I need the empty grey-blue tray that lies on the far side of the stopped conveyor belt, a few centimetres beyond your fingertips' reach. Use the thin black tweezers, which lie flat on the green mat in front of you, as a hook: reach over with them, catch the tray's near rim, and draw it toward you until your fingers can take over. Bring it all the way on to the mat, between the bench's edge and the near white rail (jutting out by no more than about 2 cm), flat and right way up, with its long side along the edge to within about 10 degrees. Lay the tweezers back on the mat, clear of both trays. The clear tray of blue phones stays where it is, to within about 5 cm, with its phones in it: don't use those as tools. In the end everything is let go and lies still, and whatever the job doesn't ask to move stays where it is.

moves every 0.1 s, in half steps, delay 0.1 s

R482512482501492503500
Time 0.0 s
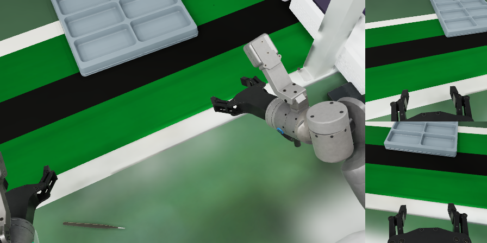C563 R525672353451558566581501559072e608663254 L429672308478555581596495529073e457666184

R461524466503486504500
R454538453501482503491
R450540451501480503492
R452540452501480503494e531484504
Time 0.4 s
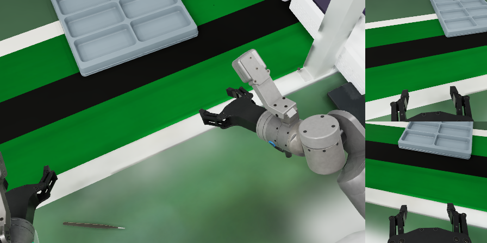C563 R516677346442554561573502568066e611661253 L429672308478555581596495529073e457666184

R471528468499488502500e523488507
R473528469502488501494
R461530461503484504494
R451540450501480503500
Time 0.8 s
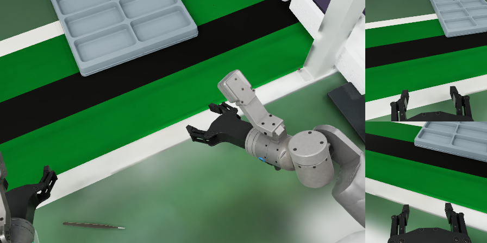C563 R508682338434551555565503576060e615659253 L429672308478555581596495529073e457666184

R472526471499488502500
R470524470501488503494
R459526465503484504494
R450536451501480503495
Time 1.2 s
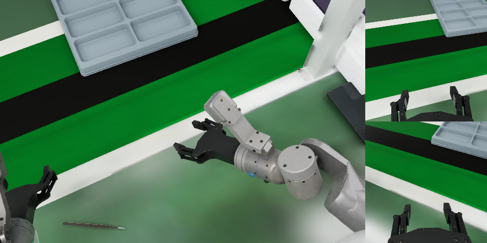C563 R501687331428549548557503582055e616659254 L429672308478555581596495529073e457666184

R471522473501488503500
R469522472501488503494
R459526465503484504494
R449534453503480504500
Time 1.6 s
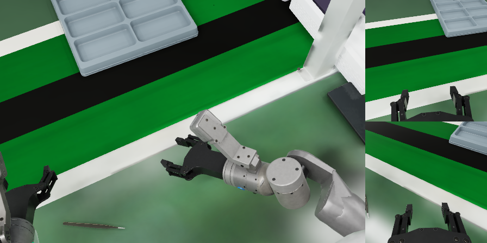C563 R493692324422547541548503588049e615659256 L429672308478555581596495529073e457666184

R469522472503488504500
R469522472501488503494
R458526462503484504494
R449532453502480505500
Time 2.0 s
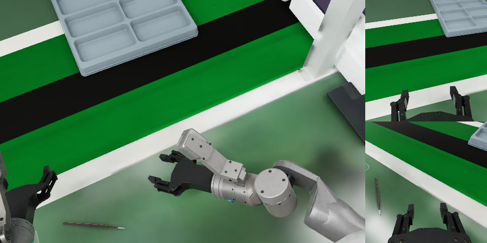C563 R485697317416544533538503592043e612660258 L429672308478555581596495529073e457666184

R469522472501488503500
R468522474501488503494
R457524464505484504494
R449532453503480504500
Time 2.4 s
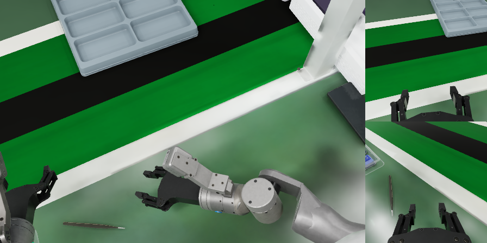C563 R478702310412541525528502596038e608662259 L429672308478555581596495529073e457666184

R469520472501488503500
R469520476501490503493
R464524469503486504493
R463524467503486504500
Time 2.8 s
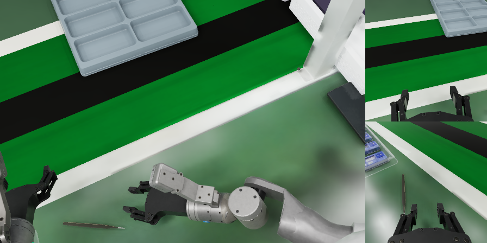C563 R470707303409538516518502598032e604663261 L429672308478555581596495529073e457666184

R472518475501490503500
R478514481501492503500
R481510484502492501500
R484510488502494501500
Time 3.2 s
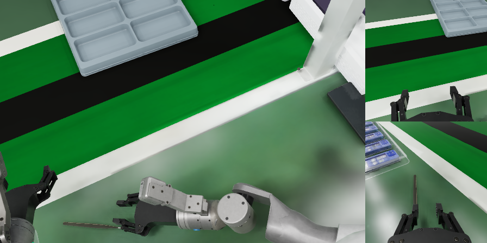C563 R466710299408537511512501599031e599664262 L429672308478555581596495529073e457666184

R485506490502496501500
R489508490500496500500
R489506490499494502500
R489506490
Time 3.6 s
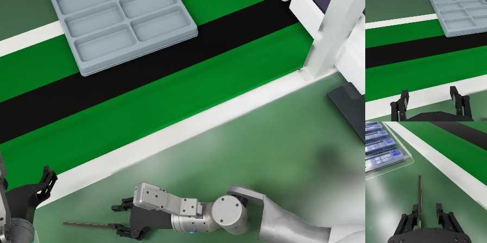C563 R463711297407536508509501600031e597665263 L429672308478555581596495529073e457666184

R489506490502496501500
R492504494
R496502498
hold
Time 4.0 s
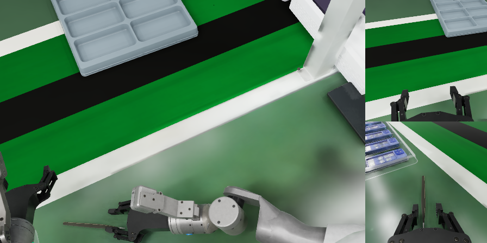C563 R462712295407536507507500600031e596665263 L429672308478555581596495529073e457666184

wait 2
R495504497
R493508497
R495508497
R495508497500502500500
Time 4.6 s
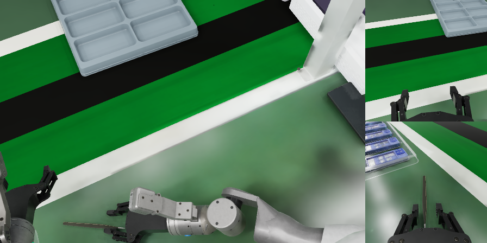C563 R461713295407536506507500600031e595665263 L429672308478555581596495529073e457666184

R492510498
R494508495
R495510497
R492510498500502500500
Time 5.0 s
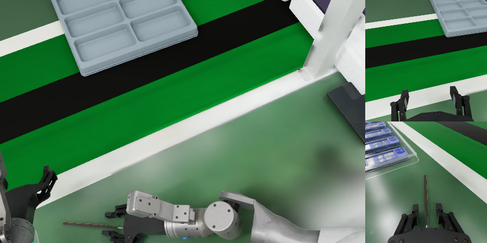C563 R460715294407535507508500600031e593666263 L429672308478555581596495529073e457666184

R494508499
R496506498
R500508500
R500510500
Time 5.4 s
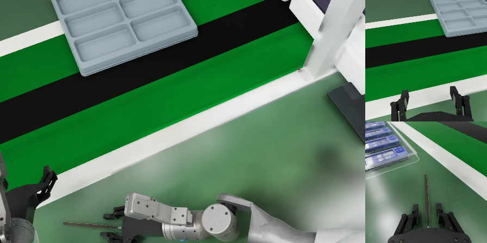C563 R459717294407536508508500600031e592666262 L429672308478555581596495529073e457666184

R499512502
R499512502
R502514501
R504518500
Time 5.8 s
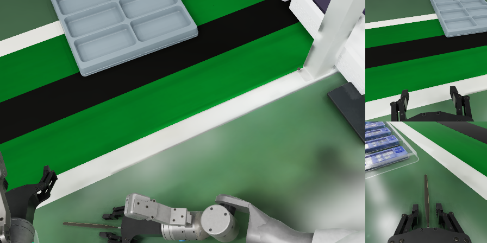C563 R458717294406534508508500600031e591666262 L429672308478555581596495529073e457666184

R507522499
R500500500500500500500
hold
hold
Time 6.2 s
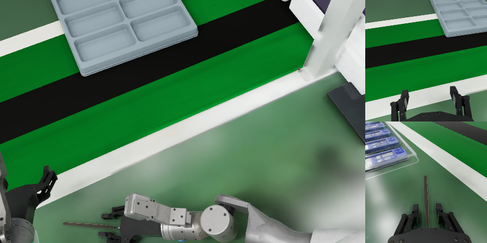C563 R458717294406534508508500600031e591666262 L429672308478555581596495529073e457666184

hold
R502502501500500500470
R500502500500500500470
R500502500500500500482
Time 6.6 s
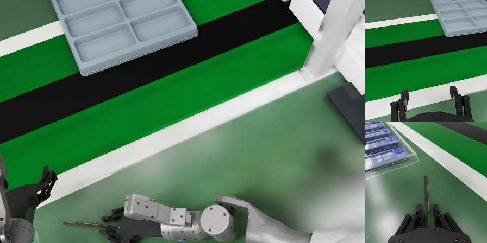C563 R458717294406534508508500600008e591666262 L429672308478555581596495529073e457666184

R500502500500500500494
R500502500500500500494
R500502500500500500494
R500480500
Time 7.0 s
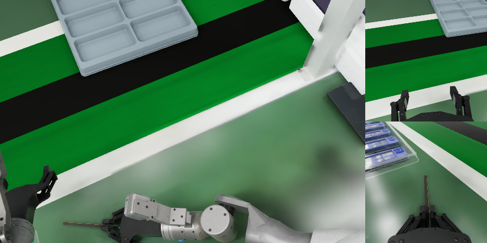C563 R458717294406533508508500600008e591666262 L429672308478555581596495529073e457666184

R500460500
R500466500
R499484502
hold
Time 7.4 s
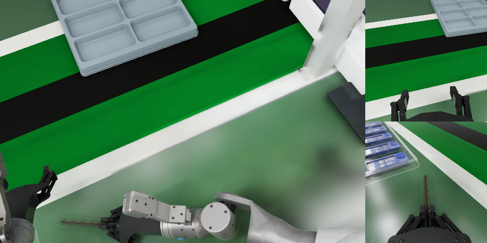C563 R458713294406534508508500600008e592666263 L429672308478555581596495529073e457666184

hold
hold
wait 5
R507490523504500497494
R512478548508500493494
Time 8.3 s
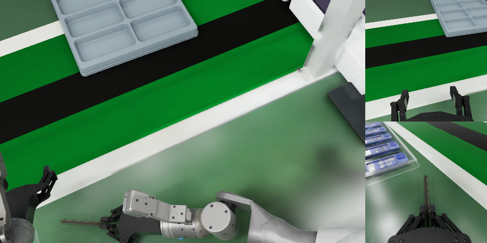C563 R458712295407535508508500600008e593665264 L429672308478555581596495529073e457666184

R514466567511500492494
R513462569512500493494
R515462570513502491494
R508474544507500495494
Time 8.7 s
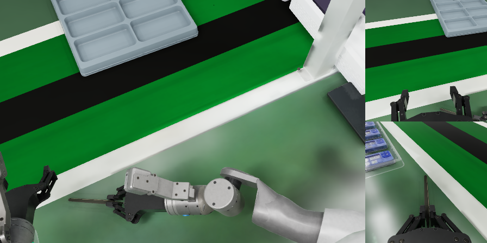C563 R462706308409541512509492599008e595663269 L429672308478555581596495529073e457666184

R508478544510500494494
R513480555511500490494
R514472571514500489494
R509480546510500494494
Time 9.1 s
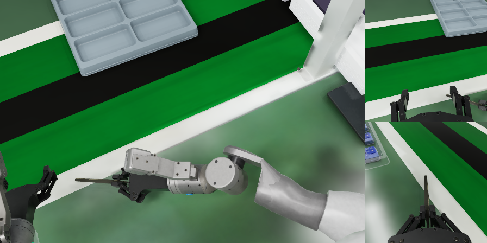C563 R465703319412545514508485598008e596661275 L429672308478555581596495529073e457666184

R509484546511500492494
R514488558515500487494
R516482577519500485494
R511492545511500490494
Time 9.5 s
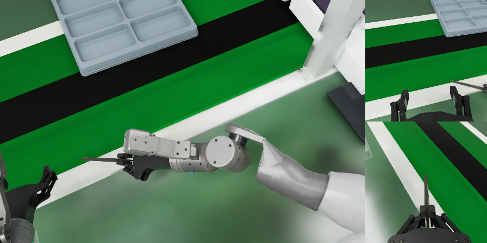C563 R467700330416551519507475597007e595658281 L429672308478555581596495529073e457666184

R510494547511500490494
R514500558516500485494
R517492575519502483494
R516494572518500482494
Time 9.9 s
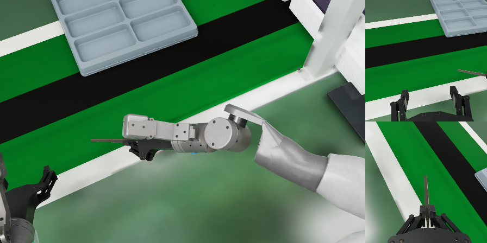C563 R470699341421556525505465594007e594655287 L429672308478555581596495529073e457666184

R517494575519500483494
R519494576519502483494
R519496571518500482494
R518494573518500482494
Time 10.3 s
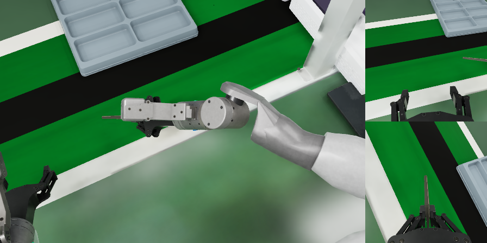C563 R474699355429562533500453588007e592650294 L429672308478555581596495529073e457666184

R517494575519502483494
R518494573519502483494
R517494570518500482494
R516492572518500482494
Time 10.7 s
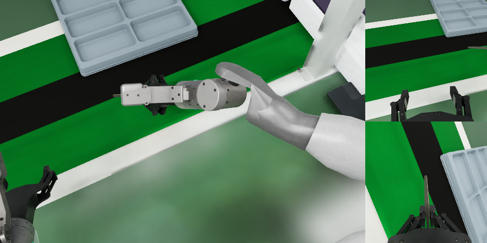C563 R478698370437566542494442582007e588645300 L429672308478555581596495529073e457666184

R516492572519500485494
R516494572519500483494
R517494570518500482494
R513492570517500484494
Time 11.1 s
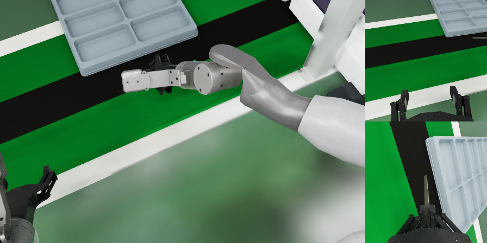C563 R482697384445567551487434574007e584641305 L429672308478555581596495529073e457666184

R516492572518502482494
R516494572519502483494
R513492569519500485494
R513494560514500485494
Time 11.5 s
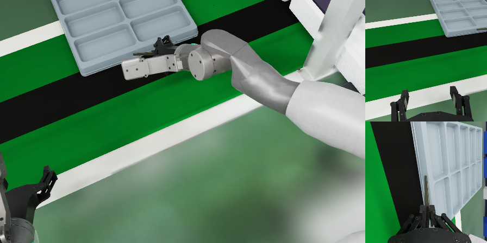C563 R486697398454566560479427565007e577636308 L429672308478555581596495529073e457666184

R511492550512500488494
R509492542511500490494
R508496530508500493494
R504496524505500494494
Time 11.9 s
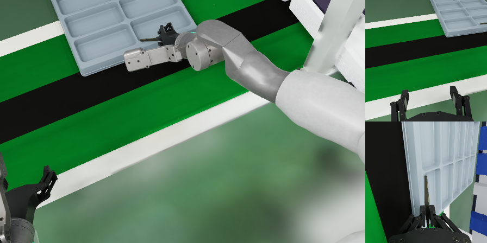C563 R488696406458564564474424560007e572633309 L429672308478555581596495529073e457666184

R505496522505500494494
R502496519507500495494
R501496516504500495494
R502498514504500495494
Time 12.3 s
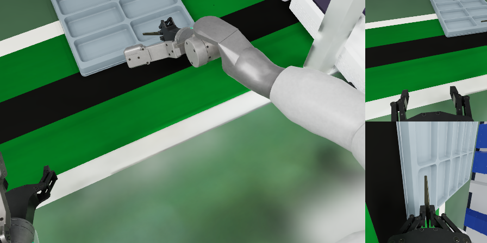C563 R489696410461564567472423557007e569632310 L429672308478555581596495529073e457666184

R503496517
R502498514504498497494
R499496511
R500498504
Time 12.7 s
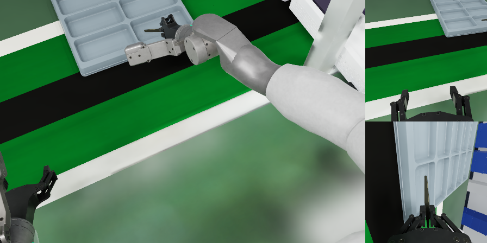C563 R490695413462563568471422556007e567631310 L429672308478555581596495529073e457666184

hold
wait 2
R496512500495500496494
R495528497490500493494
R496524494486500491494
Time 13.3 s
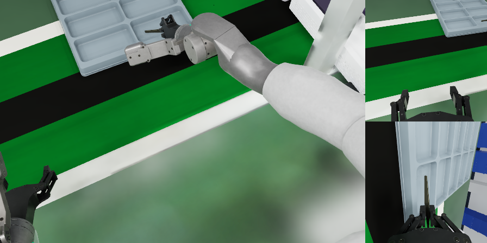C563 R489698412463566566468425558007e563629310 L429672308478555581596495529073e457666184

R503518493485500490494
R504502491484500492494
R509498482484500492494
R510496478485500490494
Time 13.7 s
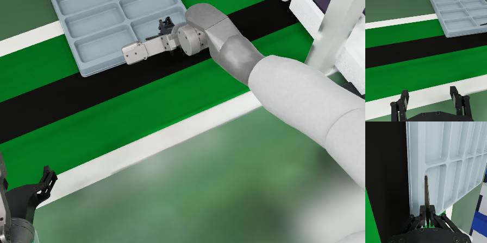C563 R490699410467574558464433565007e557625310 L429672308478555581596495529073e457666184

R510496478485500490494
R512496475483500489494
R513496473480500490494
R516494472480502490494
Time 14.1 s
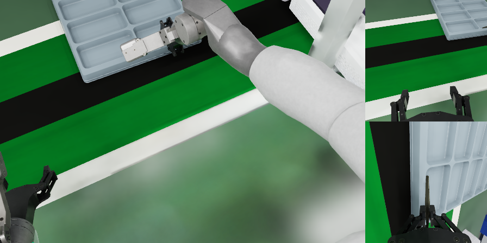C563 R492698406472583549460444572007e557622311 L429672308478555581596495529073e457666184

R517494470483502489494
R517492466483500489494
R518492462480500490494
R520492459478500490494
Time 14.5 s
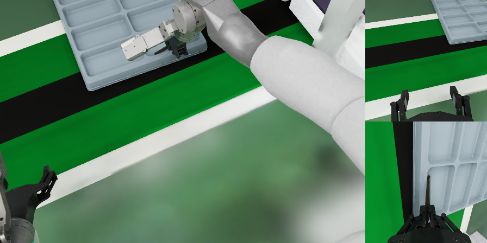C563 R495696399479590538457457579007e558620313 L429672308478555581596495529073e457666184

R521492457479500488494
R522494455479500488494
R520494454479500488494
R523496453480500490494
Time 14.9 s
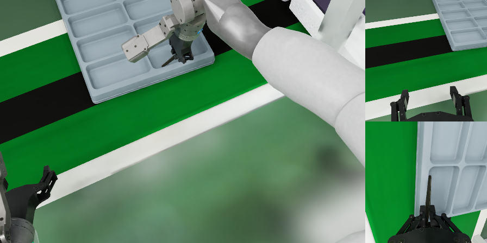C563 R500695390487596524454473584007e560618314 L429672308478555581596495529073e457666184

R521496452484500492494
R524498451487500494494
R524502445489500495494
R528506442493500497494e569500513
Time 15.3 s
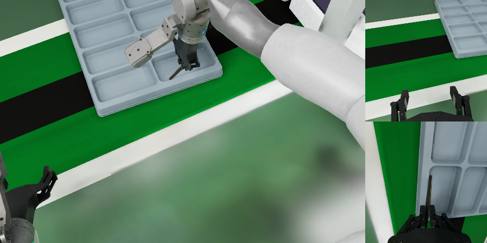C563 R504693381491598515453482587007e567618315 L429672308478555581596495529073e457666184

R529506441495498497494e572494512
R534504443498496495494
R531504441
R530506434496498498494
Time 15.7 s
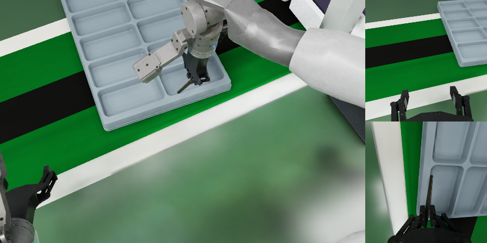C563 R509693370492599514453484587007e580617317 L429672308478555581596495529073e457666184

R532508433e559482502
R532508433e556474503
R537504438
R533502436
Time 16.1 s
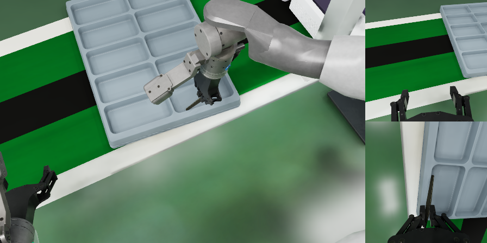C563 R515693358492599513452485587007e591615317 L429672308478555581596495529073e457666184

R530504434
R519506456e524478501
R516506461e517472502
R522502464
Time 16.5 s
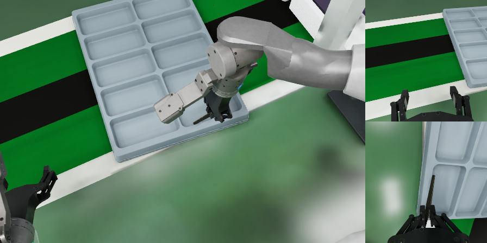C563 R519694349492599513452485587008e599613316 L429672308478555581596495529073e457666184

R520502463
R514502471
R510504474e508482502
R511504477e505480503
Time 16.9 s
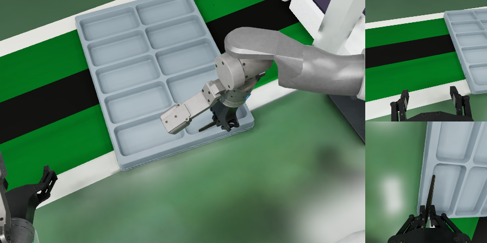C563 R522693344491599514453484587008e602611315 L429672308478555581596495529073e457666184

R513504477
R510504480
R510504480
R510504478
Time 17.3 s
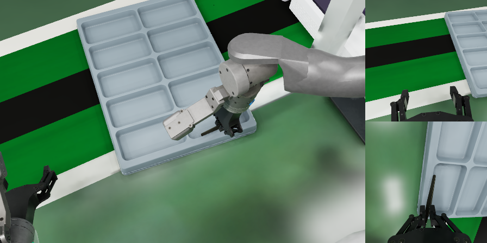C563 R523693341492599514452484586008e604609315 L429672308478555581596495529073e457666184

R510504480e504486502
R505506485e498488504
R505504489
R503504493
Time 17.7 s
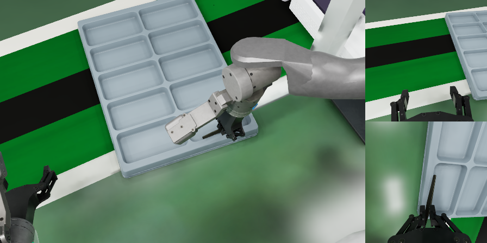C563 R524693340492599514452484586008e605607315 L429672308478555581596495529073e457666184

R503504493
R503504493
R503504493
R503504493
R503504493
R503482495
R504460495498502499494
R512466508504512511494
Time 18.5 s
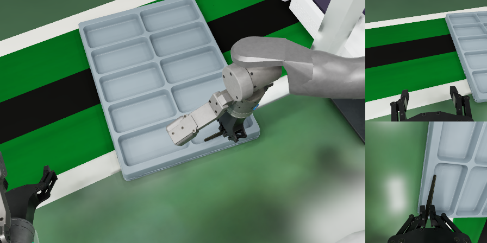C563 R525691338493599511452487587008e607607314 L429672308478555581596495529073e457666184

R523482518508520520494
R539504516507526521494
R540510515507528523494
R544512515506528525494
